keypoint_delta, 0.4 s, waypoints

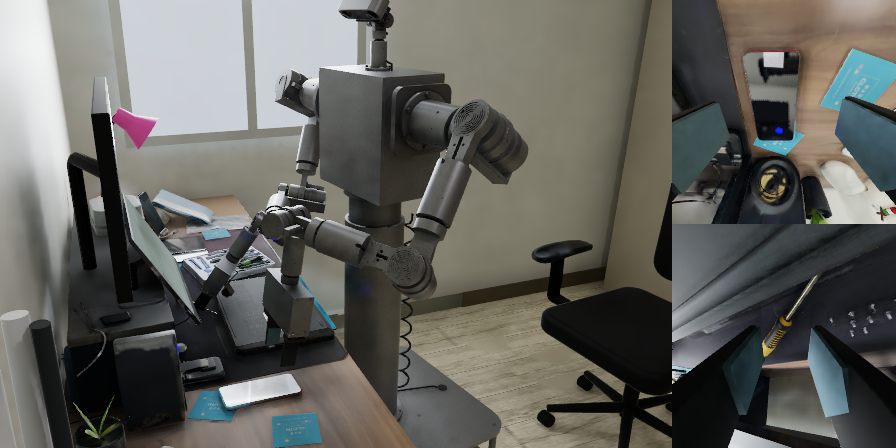R -354 734 1421, -56 82 6, -12 -1 -99, 34. L -115 661 1062, -15 99 -7, 43 0 -90, 81. Base. Camera 766, 0 34 94, 100 0 0

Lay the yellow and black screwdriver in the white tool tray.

R490514500498499485502500522 L500500500502501496498501504 B500500500
